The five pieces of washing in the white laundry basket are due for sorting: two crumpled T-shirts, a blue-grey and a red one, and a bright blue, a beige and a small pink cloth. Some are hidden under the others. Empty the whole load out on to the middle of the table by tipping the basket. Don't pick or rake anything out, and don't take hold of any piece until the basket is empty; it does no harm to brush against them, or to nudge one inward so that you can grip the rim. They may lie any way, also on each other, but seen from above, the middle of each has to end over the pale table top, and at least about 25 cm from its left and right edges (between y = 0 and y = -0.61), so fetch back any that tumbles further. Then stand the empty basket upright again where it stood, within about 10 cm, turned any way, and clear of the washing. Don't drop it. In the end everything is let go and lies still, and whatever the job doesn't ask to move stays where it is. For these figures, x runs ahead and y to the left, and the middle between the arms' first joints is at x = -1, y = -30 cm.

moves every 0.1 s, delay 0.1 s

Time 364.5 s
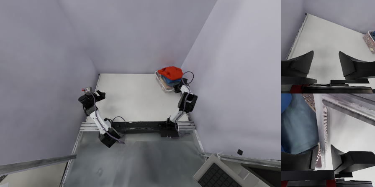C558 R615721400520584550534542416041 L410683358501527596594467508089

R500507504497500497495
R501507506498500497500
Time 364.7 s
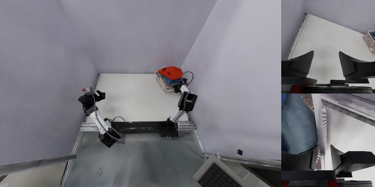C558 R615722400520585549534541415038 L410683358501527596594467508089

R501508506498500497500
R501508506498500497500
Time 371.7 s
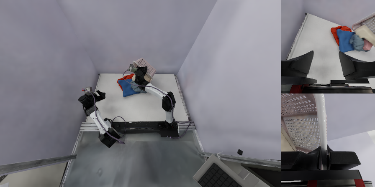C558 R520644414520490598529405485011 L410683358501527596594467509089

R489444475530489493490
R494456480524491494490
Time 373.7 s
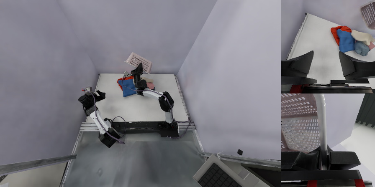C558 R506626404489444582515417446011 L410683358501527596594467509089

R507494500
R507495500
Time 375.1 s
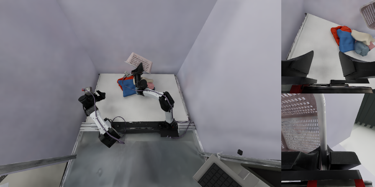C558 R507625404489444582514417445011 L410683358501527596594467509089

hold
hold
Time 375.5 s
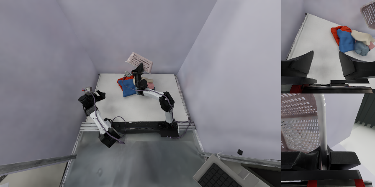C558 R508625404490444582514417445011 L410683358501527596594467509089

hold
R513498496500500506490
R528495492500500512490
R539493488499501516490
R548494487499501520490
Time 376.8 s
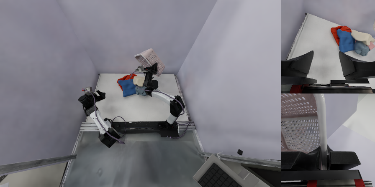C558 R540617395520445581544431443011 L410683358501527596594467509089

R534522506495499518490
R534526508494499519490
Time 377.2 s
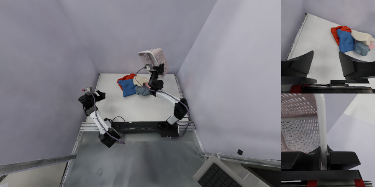C558 R554617393532450581556441441011 L410683358501527596594467509089

R530535510493499519490
R523535511493499516490
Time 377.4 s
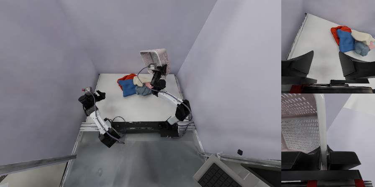C558 R560618393537454580561446441011 L410683358501527596594467509089

R526538510493499518490
R528541510494499520490
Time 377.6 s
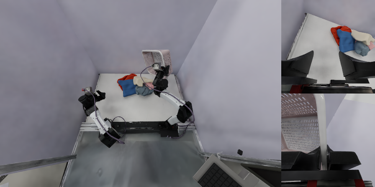C558 R565620392542458580564452441011 L410683358501527596594467509089

R521541511494499517490
R524543510494500519490
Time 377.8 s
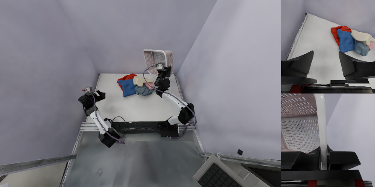C558 R571622392547463580568457441011 L410683358501527596594467509089

R524547510494501521490
R518545511494500518490
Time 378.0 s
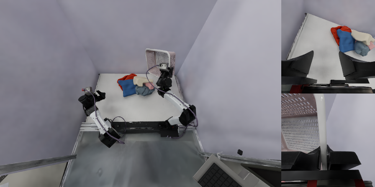C558 R575624391550467580571463440011 L410683358501527596594467509089

R522550510494501520490
R522554509494502523490
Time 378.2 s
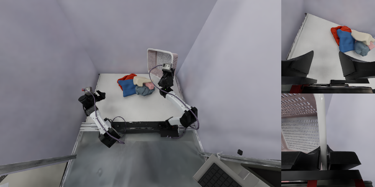C558 R580627391554472579573469439011 L410683358501527596594467509089

R516550509495501519490
R518554507494503521490
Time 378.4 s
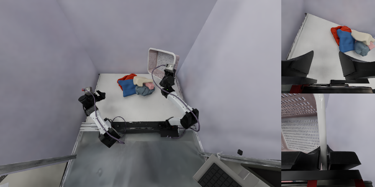C558 R584631391557478579575475439011 L410683358501527596594467509089

R519558506495503523490
R515553507495503520490
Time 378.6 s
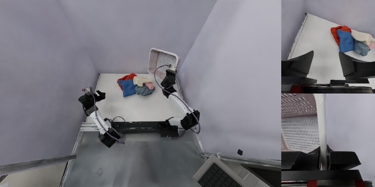C558 R586635391559484579576481438011 L410683358501527596594467509089

R518556504495505522490
R518559502496505524490
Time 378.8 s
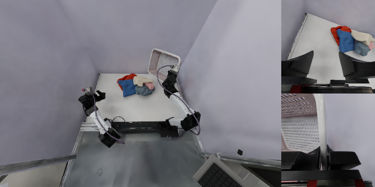C558 R590639391562490578577487437011 L410683358501527596594467509089

R514553502496504520490
R517555499497506522490
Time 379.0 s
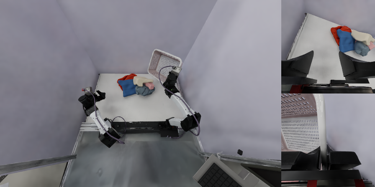C558 R593645391564497577576493436011 L410683358501527596594467509089

R516558497497506523490
R513555498498506521490
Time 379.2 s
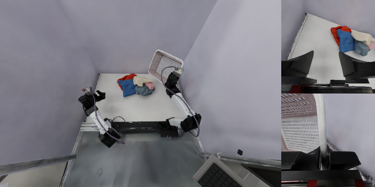C558 R595649390566503576576499435011 L410683358501527596594467509089

R515559495497507522490
R515562494497508523490
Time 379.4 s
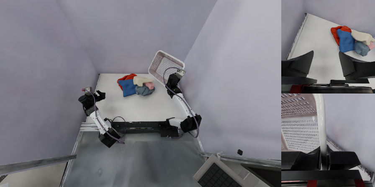C558 R597654389566510574574505433011 L410683358501527596594467509089

R514556494497508522490
R515558492497509523490
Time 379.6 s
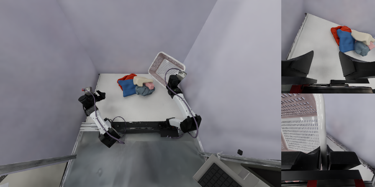C558 R600660388566517573572510432011 L410683358501527596594467509089

R514560491497510524490
R511556492498509521490
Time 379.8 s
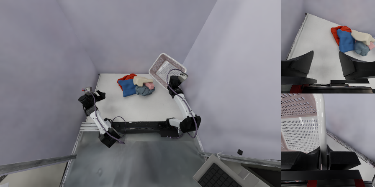C558 R602666387566524571569516430011 L410683358501527596594467509089

R512559492496510522490
R511560494496511524490
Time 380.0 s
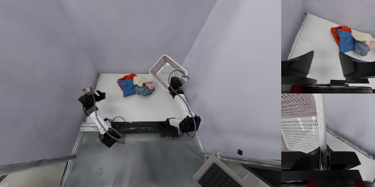C558 R603672385566531569566521427011 L410683358501527596594467509089

R510551495497510521490
R510556499496511522490
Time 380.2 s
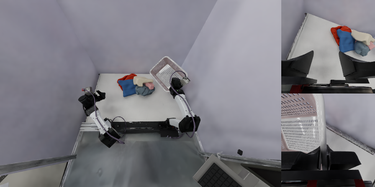C558 R605677384564538566561526426011 L410683358501527596594467509089

R508564503494511524490
R506557504493510520490
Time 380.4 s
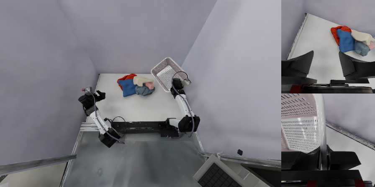C558 R606681384562544565557532424012 L410683358501527596594467509089

R508560507492511521490
R507559511491511522490
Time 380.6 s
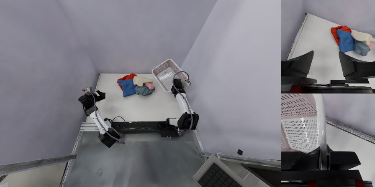C558 R607688385559552562551535421012 L410683358501527596594467509089

R508550510493510519490
R509547516494510519490
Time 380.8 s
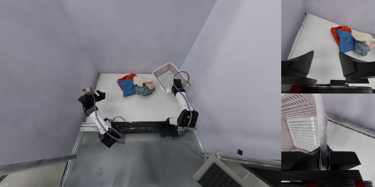C558 R608695386556560557546535418011 L410683358501527596594467509089

R509539521496510519490
R510534525497511518490
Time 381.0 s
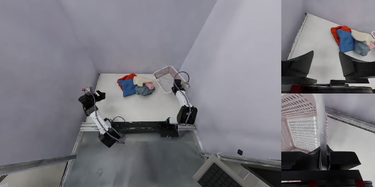C558 R608702387552567553541534416011 L410683358501527596594467509089

R512538526497511517490
R510540520496510515490
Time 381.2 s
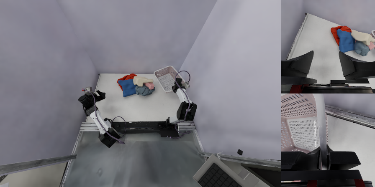C558 R610706391548572550535537414011 L410683358501527596594467509089

R509539517496508513490
R507530513498508510490
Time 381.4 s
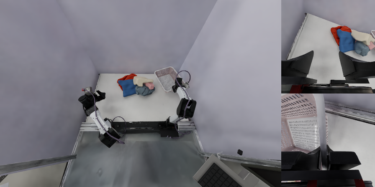C558 R611711393544576547531536412011 L410683358501527596594467509089

R507525512499507507490
R507521511500507506490
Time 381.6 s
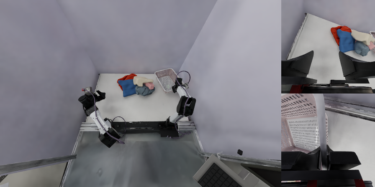C558 R611715394541579545528535411011 L410683358501527596594467509089

R508520512501507505490
R509521511500507504490
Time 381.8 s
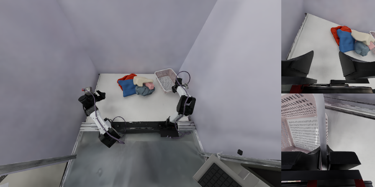C558 R611717395540580545527536411011 L410683358501527596594467509089

R508520509500507503490
R508519508500506502490
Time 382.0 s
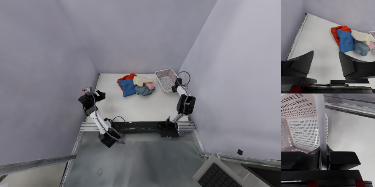C558 R611718396539581544526536411011 L410683358501527596594467509089

R508519507500506502490
R508520506500506502490
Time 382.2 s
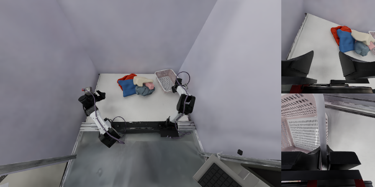C558 R611719397538581544526537411011 L410683358501527596594467509089

R508521504499506502490
R507520502499506502490
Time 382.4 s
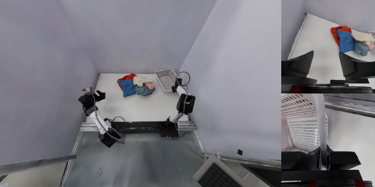C558 R611720398538581545526538411011 L410683358501527596594467509089

R506519500498506502490
R506518499498506502490
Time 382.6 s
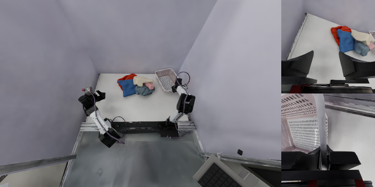C558 R611720398538580546526538411011 L410683358501527596594467509089

R506519498498506501490
R506519498498506501490
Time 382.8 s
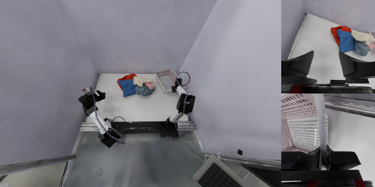C558 R611720398538580546526539411011 L410683358501527596594467509089

R506519498497506501490
R506518496497506501490
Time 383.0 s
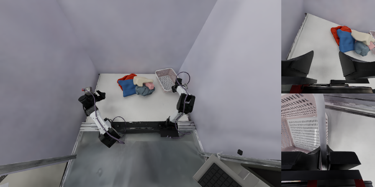C558 R611720399538580546525539411011 L410683358501527596594467509089

R505515495497505501490
R504508495498503500490
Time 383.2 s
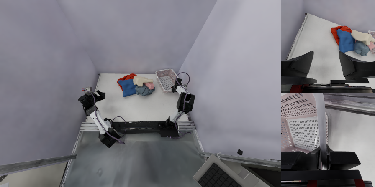C558 R612723399538581544522539411011 L410683358501527596594467509089

R503505494498502499490
R502504495
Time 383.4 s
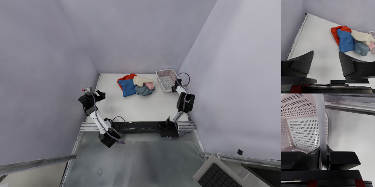C558 R612724399538581544520539410011 L410683358501527596594467509089

R501503495
R500503495
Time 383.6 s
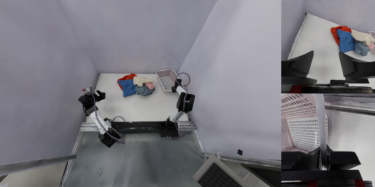C558 R613724399539581544520539410011 L410683358501527596594467509089

R499503495
R499503496
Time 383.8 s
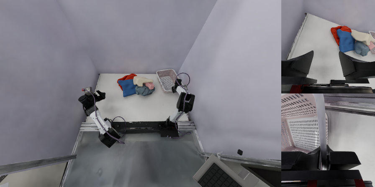C558 R613724399539581544520539410011 L410683358501527596594467509089

R499503496
R499502496
R499502496
R499502496
R499502496
R499502496
R499502496
R499502496
R499502496
R499502496
R499502496498499500531
R500502496498500500531
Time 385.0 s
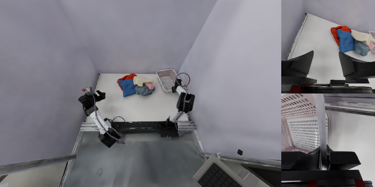C558 R613724399540581544520539410012 L410683358501527596594467509089

R500501498498500500528
R499499502
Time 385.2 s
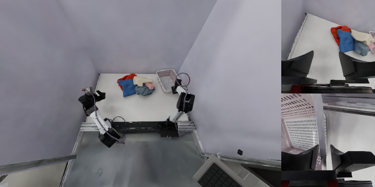C558 R613725397540582541519536409041 L410683358501527596594467509089

R499498504
R499497506
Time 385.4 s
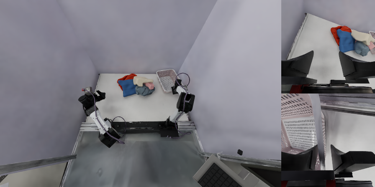C558 R613725397540582540519535408041 L410683358501527596594467509089

R499497506
R493486501
R488475495
R484465488
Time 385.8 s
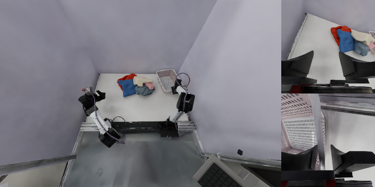C558 R613725396540583540519535408041 L410683358501527596594467509089

R481456484503499500500
R480449476504500500507
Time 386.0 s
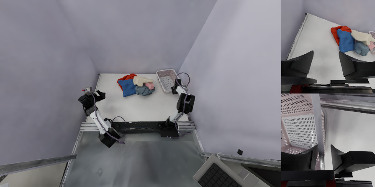C558 R611721394539583540520535408041 L410683358501527596594467509089

R479449468502501500507
R479451459501502500506
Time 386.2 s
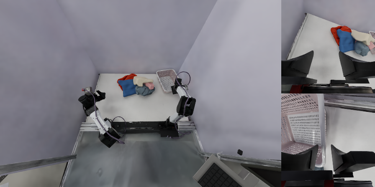C558 R608714391539582542521537410046 L410683358501527596594467509089

R478454453
R486469464
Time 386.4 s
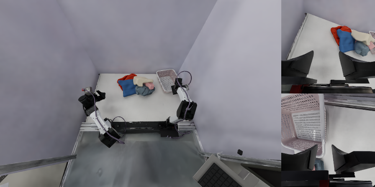C558 R604706386539581544522538410048 L410683358501527596594467509089

R493485477498502501500
R498497489497502501500
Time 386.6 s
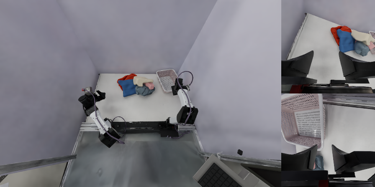C558 R602700380540580545522539411049 L410683358501527596594467509089

R499501496497502501500
hold
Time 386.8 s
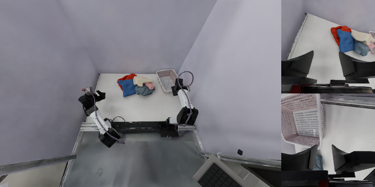C558 R602701379539581543521538410049 L410683358501527596594467509089

hold
R500497502
